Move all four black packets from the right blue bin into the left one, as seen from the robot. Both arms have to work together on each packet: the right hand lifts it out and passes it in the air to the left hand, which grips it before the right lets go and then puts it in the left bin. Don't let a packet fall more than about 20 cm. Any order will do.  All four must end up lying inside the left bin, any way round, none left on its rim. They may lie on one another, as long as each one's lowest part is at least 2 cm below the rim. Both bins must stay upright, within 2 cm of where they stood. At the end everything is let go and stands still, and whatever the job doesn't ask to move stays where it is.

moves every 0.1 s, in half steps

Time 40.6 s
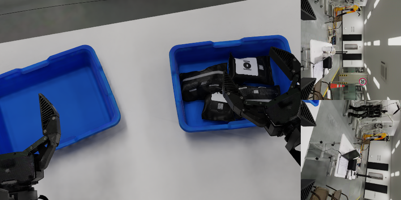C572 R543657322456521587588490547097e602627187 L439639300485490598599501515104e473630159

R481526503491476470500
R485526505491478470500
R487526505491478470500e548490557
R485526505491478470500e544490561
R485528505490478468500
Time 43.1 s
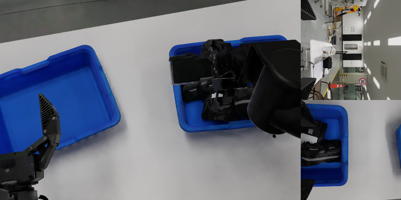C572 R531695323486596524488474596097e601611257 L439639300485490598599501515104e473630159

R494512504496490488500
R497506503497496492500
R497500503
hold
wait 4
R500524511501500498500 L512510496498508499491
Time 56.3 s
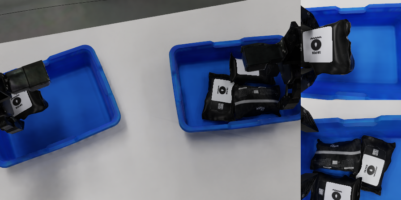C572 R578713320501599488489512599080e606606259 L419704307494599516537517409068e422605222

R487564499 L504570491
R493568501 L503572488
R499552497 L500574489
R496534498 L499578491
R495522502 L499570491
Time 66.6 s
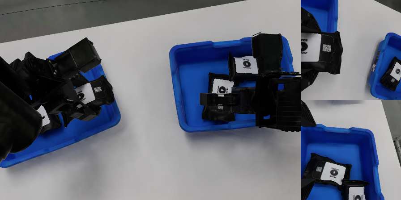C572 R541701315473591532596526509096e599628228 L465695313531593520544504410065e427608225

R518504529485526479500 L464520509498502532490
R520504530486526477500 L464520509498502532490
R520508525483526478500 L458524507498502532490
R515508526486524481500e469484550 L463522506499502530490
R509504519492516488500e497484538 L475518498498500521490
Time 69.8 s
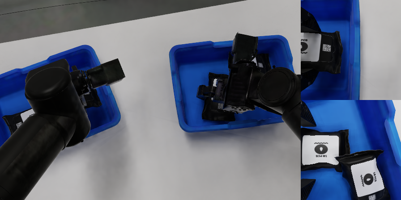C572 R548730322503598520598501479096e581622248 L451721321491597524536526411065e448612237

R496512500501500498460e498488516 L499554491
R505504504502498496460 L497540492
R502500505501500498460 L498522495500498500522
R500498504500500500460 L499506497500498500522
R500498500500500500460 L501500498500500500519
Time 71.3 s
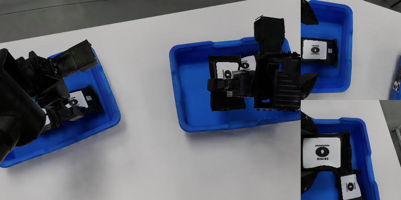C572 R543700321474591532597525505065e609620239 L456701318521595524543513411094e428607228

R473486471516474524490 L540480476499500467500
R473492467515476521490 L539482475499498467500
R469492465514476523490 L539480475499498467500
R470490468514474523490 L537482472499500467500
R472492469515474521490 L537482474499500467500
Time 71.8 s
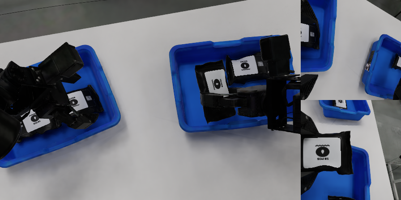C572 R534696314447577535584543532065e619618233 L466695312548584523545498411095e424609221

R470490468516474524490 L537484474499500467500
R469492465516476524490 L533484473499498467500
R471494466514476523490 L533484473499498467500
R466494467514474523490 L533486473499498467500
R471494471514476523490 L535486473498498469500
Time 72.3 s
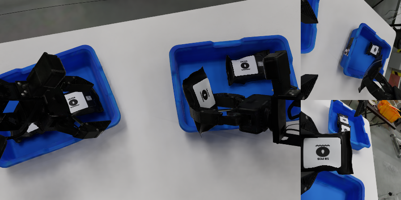C572 R526693307426559531565553555065e622617230 L475690306570568523544486411095e424612215

R469494470514476523490 L537486472498500469500
R469494470514476523490 L539484473499500467500
R465492470514476523490 L537484474499498467500
R465490475514476523490 L537486474499498467500
R465490475516476524490 L537484472499500467500
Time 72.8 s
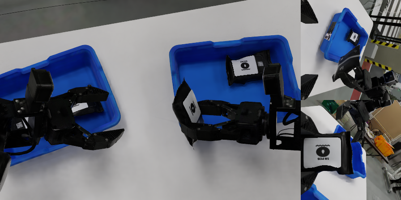C572 R517690298408535516534555576065e617620230 L486684300588542523537472411095e428617211

R466490477516476524490 L537486472499500467500
R464490477513476525490 L537486474499498467500
R466490482514478523490 L534488475497498471500
R471492486512482518490 L528490479497500475500
R477494488509486515490 L524490484498500480500
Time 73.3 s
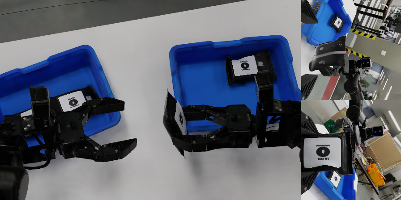C572 R510687292401514499507549587065e605625233 L495680294596518523528462412095e435622210

R486496497505494509490 L513496490498498488500
R486496497504496506490 L510496491499500491500
R487494495505492509490 L512494492500500489500
R485494494507492509490 L515494491500500489500
R486494497506494507490 L511496489498500488500
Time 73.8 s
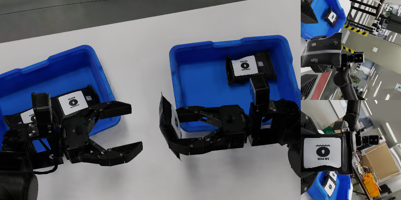C572 R507686290400508494498546589065e597626236 L498678292597509523524459412095e438624210

R487494495505492509490 L510496491498500488500
R487494495505492509490 L512496492500498489500
R487496501504496506490 L509496493500498494500
R494496504 L504500495
R498498506
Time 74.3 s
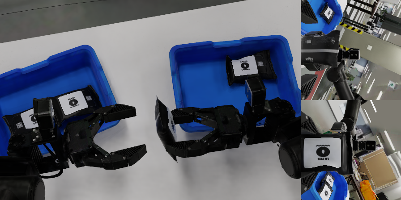C572 R505686288401503489491543590065e590626239 L500677291597503524523458412095e441625210

R498496504
R497496503
R498496504
hold
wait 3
L522502505
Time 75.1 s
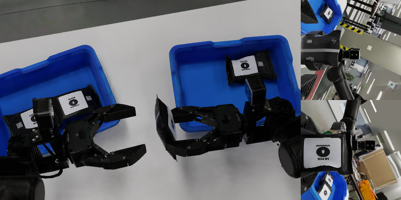C572 R505686289401503489491542590065e590626239 L500677291597503524523458412095e441625210

L545502512
L557504513
L557500515
L547500513500502500460
L536502508500502500460
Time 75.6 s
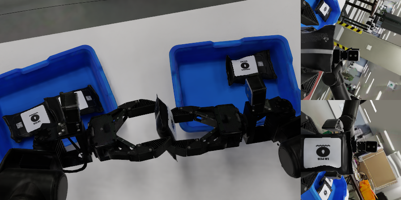C572 R505686289401503489491542590065e590626239 L512678294597503524522457412081e446627212

L517502505500500500460
L508500501500500500460
R495498496 L508498501502500501460
R495498496 L506498500502500501460
R494498498 L506498500500502500460
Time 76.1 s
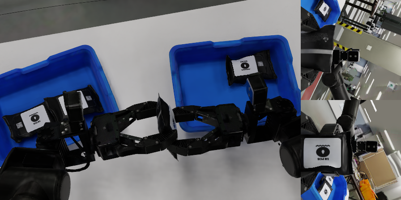C572 R505686289401503490492542590065e591626239 L513678295597503524523457412066e447627213

R495498496 L506498500
R495498496498500499531 L507498499
R497498497500500500531 L507500499
R526498500500498500527 L479500493
R562504508500500496512 L446500489501500503490
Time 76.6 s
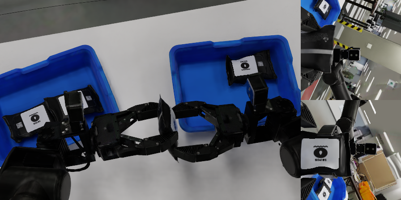C572 R507685289401502488490542590094e593626239 L511678293597503522521457412066e446626213

R572512530506502481500 L426506500500498515490
R564516539512502470500 L430510506498500525490
R557512545514500465500 L433510511500504532490
R554514546515498463500 L436510515500506537490
R553512550517498464495 L436508519500504537490
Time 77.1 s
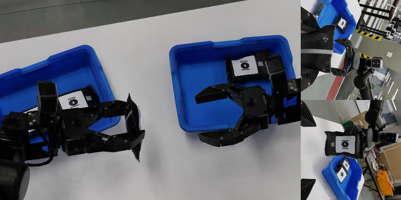C572 R520689297404527490500535594096e607620241 L496682295594525521530462412066e433621210

R552512552516500461495 L436508519500504537490
R553510550516500461495 L434508518500504537490
R551508549517498464500 L434508518500504537490
R551510549516498461500 L434508518500504537490
R552510552516500461500 L436508519500504537490
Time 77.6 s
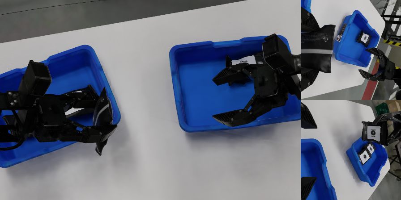C572 R534694310421562496510519598091e617611247 L477686299579558517539473412066e423612213

R550508553517500464500 L436510519500504537490
R550510551517498464500 L436512519500504537490
R550510551518498462500 L436512519498504536490
R551508554518500462500 L436510519498504536490
R550508551515500463500 L436512519500504537490
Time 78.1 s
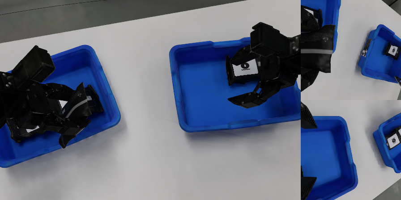C572 R546698323446584506512501599091e618605253 L461691303556582514543486411066e419606218

R550508551515500463500 L436514519500504537490
R548506552518500462500 L436516519498504536490
R544506551517498464500 L438514520499504534490
R545508549517498464500 L439516518499502534490
R550510551517500464500 L435518516498502536490
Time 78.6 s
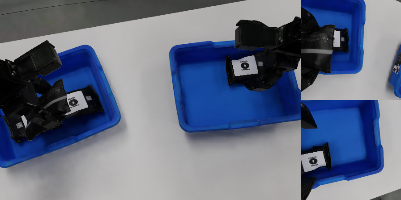C572 R557701334474595517508485598091e614602259 L446695307530595512542498409066e420603223

R546512545514500465500 L442518515498502532490
R539512538512500470500 L452516512497502527490
R530510532511500479500 L459512509499502523490
R522504520507502488500 L478506506499502513490
R515510511503502493500 L479504504499500508490
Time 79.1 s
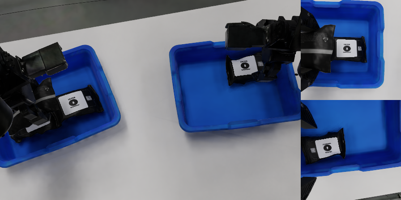C572 R565703342495596526503474597091e607602263 L436699310509599510540506408066e423602228

R514518508503500493500 L474504506500500511490
R512520507502500494500 L476506505500500511490
R510516506502502496500 L481504505500500511490
R512512507504502495500 L481504503501500509490
R510512506 L483502504499500508490
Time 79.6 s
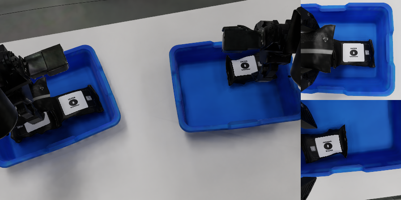C572 R566708344499596528502472596091e603603263 L431701311500600510538509408066e425602230

R512516503502500496500 L481504503499500508490
R514514503 L485502505500500506490
R510508502 L488500502
R508502501e499508493 L492498503
R506500500 L495498502
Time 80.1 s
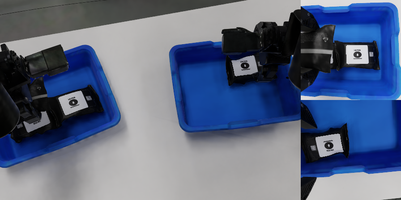C572 R567710344500596528501472596091e602605263 L429701312497600509538510408066e426602231

R505502498 L496498500
R506500500 L496498500
R506500502 L496498500
R506500502 L496498500
hold
hold
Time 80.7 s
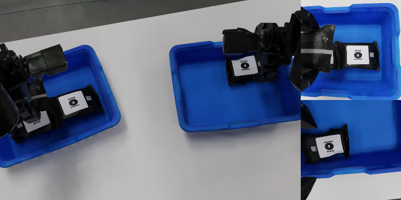C572 R568710344500596528502472596091e602605263 L429701312497599509538510408066e427602232

hold
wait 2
R496516500501490498500 L499524497497500507490
R491532501501478498500 L498548495494500515490
R495556496498486499500 L505568493495500511490
R503568497 L500574494
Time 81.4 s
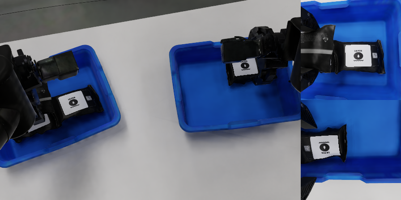C572 R567715345498596529493471595091e599606263 L429708312490599508537511408066e433605235

R500566494 L498572490
R499554491 L498556490
R500544496 L499542493
R501528498501500498460 L499524493498500499521
R500510500501500498460 L500508494498500499521
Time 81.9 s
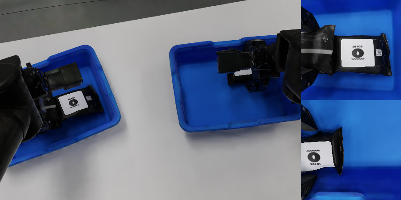C572 R567728344498596529493471596076e583610263 L428721311490599507537511408073e444608239

R497500501500500500460 L499500497500498500518
R498500499500500500460 L501500498500498500507
R498500499500500500460 L503472499
R501500498500500500460 L503442499
L501452503
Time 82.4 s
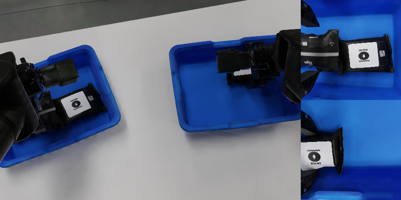C572 R567728344498596529493471595068e585610263 L427714311489599506538510408085e436606236

R500462500 L508454506503500488500
R500424500 L508446501503498477500
R497410503498500510490 L504450502504496474500
R494416504495500517490 L515464500505496472500
R501434507497502514490 L519478497503496477500
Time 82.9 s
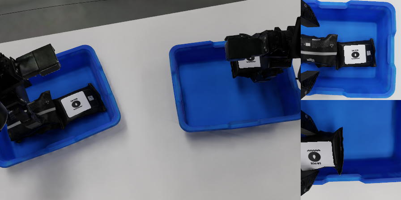C572 R567712343492596525495474597068e603605262 L430703311509599509541505409085e426603230

R495434502494504519490 L526482489503494477510
R482430491490504528490 L547480487504496474510
R492446499495502522490 L533488488503498482508
R479466483493502521490 L538488487502496479500
R454476459488504530490 L552484485503494471500
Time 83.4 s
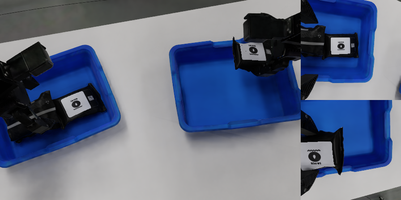C572 R561700340472594518503482598068e613601260 L440699308529595513545498411095e421603224

R447478454486504533490 L555480482504494469500
R452484454487504531490 L556482480504496469500
R450486453489504532490 L558482481504496469500
R448486453489504532490 L553482481503494471500
R451486452488506530490 L555480482504494469500
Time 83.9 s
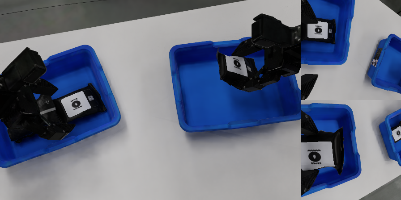C572 R549696329449585510510494599068e618603255 L454694305551584517547489413095e419605217

R450486453488504530490 L556482480504494469500
R448486453489504532490e505528467 L554484479501494470500
R451488452487504531490e501530466 L556482480501494470500
R448488448486504533490 L558480481504494469500e512528466
R447488450487506531490 L559482479504496469500e516530466
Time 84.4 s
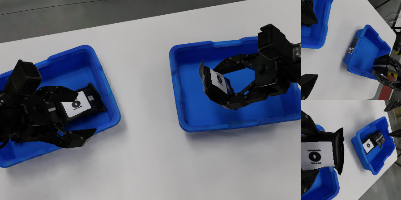C572 R534692316425566504514510598068e618610247 L470687300573564524547478414095e420611209

R449490451487506531490 L559482479503494467500
R447488450487504531490 L556482480502494468500
R449488451487504531490 L554484479501494470500
R449488451487504531490 L556482480504494469500
R449488451487504531490 L557484478502494468500
